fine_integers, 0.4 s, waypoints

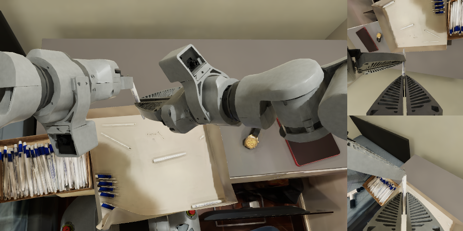R 610 -30 322, 36 47 -80, 66 -74 -14, 8. L 634 2 375, 40 -48 -78, 21 88 -43, 3. Camera 372 27 881, 34 -19 -92, -14 -98 15
60967,-2985,32211,-25390,-9065,-7499,822,63449,189,37466,1517,25917,-6638,341

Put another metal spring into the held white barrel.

60975,-3000,32213,-25382,-9068,-7494,469,63447,192,37455,1518,25920,-6646,839
